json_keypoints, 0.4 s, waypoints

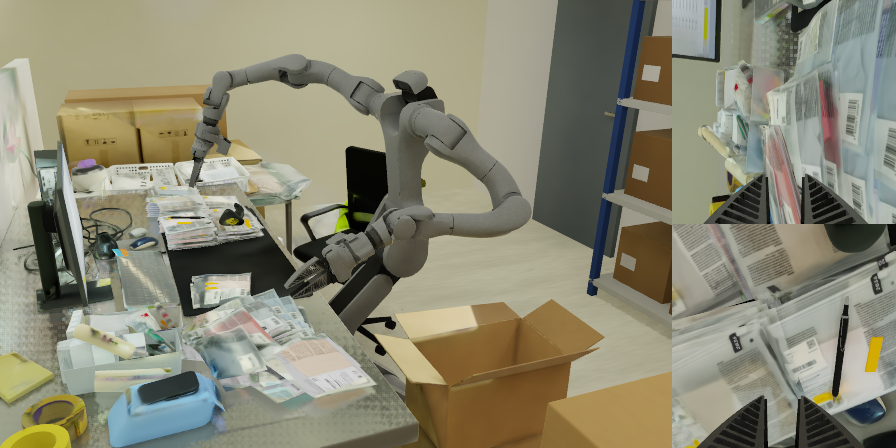R 362 -537 206, 31 -13 -94, 35 94 -1, 23. L 226 334 136, 90 -1 -44, -44 -6 -90, 25. Base. Camera 616 1715 841, -33 -88 -34, -94 35 0
{"right": {"points": [324.4, -522.1, 318.5, 354.6, -557.2, 205.7, 369.7, -517.2, 205.4]}, "left": {"points": [118.4, 334.2, 188.0, 216.6, 332.2, 115.5, 236.1, 334.9, 155.6]}, "base": [0.0, 0.0, 0.000]}

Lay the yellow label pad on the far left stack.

{"right": {"points": [323.0, -527.2, 324.7, 352.6, -561.9, 211.6, 368.1, -521.4, 211.6]}, "left": {"points": [118.4, 333.7, 187.5, 216.8, 332.2, 115.1, 236.4, 334.9, 156.1]}, "base": [-0.6, 0.5, 0.000]}
